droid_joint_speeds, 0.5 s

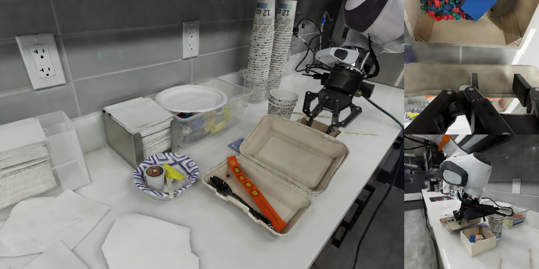R joints -29 -2 2 -141 40 124 -132, 430 -95 104, 12 52 -84, -98 21 -1, 46. Camera 405 528 422, 44 -72 -53, -84 -54 4

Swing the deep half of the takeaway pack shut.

[0.10, -0.25, 0.10, -0.01, -0.11, -0.07, 0.35, 0.47]
